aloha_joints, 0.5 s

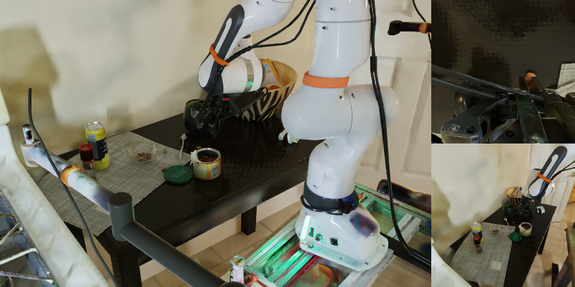R joints -34 12 20 -148 10 176 -31, 497 -116 88, 28 1 -96, -10 100 -2, 11. Camera -450 852 845, 59 -61 -52, -72 -69 0
[-0.593, 0.205, 0.357, -2.586, 0.172, 3.064, -0.534, 0.13]

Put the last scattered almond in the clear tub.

[-0.177, 0.393, 0.224, -2.110, -0.143, 2.512, -0.207, 0.00]
